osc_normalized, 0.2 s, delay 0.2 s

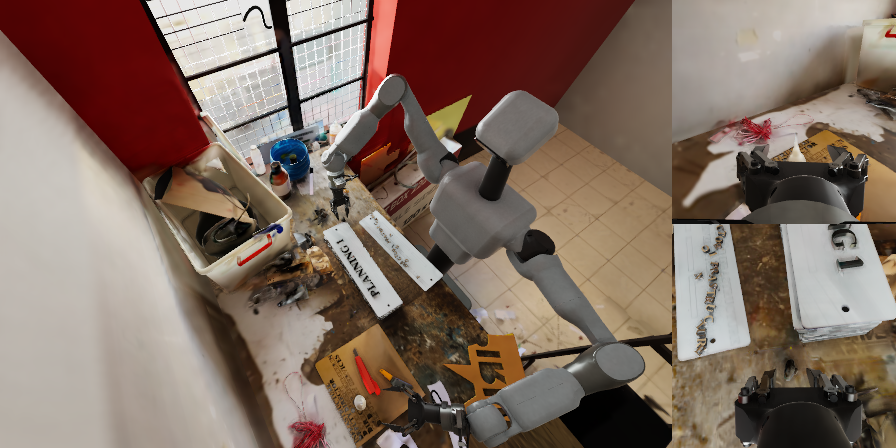R 341 -388 22, 4 37 -93, 99 -11 0, 46. L 653 326 149, 71 -57 -42, -63 -78 0, 88. Camera 762 227 1193, -27 -44 -86, -85 53 0

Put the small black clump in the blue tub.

[-0.001, -0.002, 0.002, 0.000, 0.000, 0.000, 1.00, 0.000, 0.000, 0.000, 0.000, 0.000, 0.000, -1.00]
